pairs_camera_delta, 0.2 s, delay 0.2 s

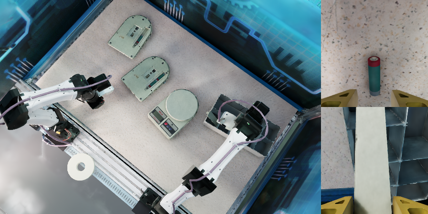R 338 103 1107, 25 20 95, 53 -85 4, 28. L -300 -30 1256, 0 20 98, 62 77 -16, 25. Camera 1281, 0 -22 -98

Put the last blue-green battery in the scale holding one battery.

R: position x=-3 y=-3 z=-19 rotation rx=+2.8 ry=-0.2 rz=-1.0 grip=-4 | L: position x=-11 y=+6 z=+1 rotation rx=-0.9 ry=-0.4 rz=-0.4 grip=+1
